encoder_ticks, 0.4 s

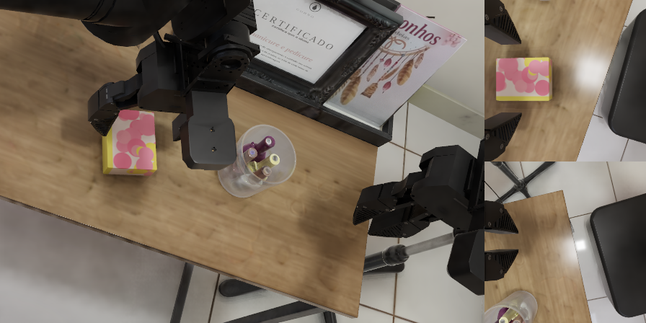R joints -92 -64 101 -122 6 -13 83, 349 -180 143, 0 1 -100, 26 96 1, 21. L joints -86 43 -102 -101 -12 -11 -77, 397 127 64, 0 -1 -100, -28 96 -1, 87. Camera 79 241 715, 42 -34 -84, 16 -89 43
1000,1323,3194,658,2117,1895,2990,21,1071,2535,890,895,1909,1922,1177,87

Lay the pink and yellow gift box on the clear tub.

996,1104,3198,525,2129,1965,3004,20,1072,2535,890,896,1909,1921,1177,88
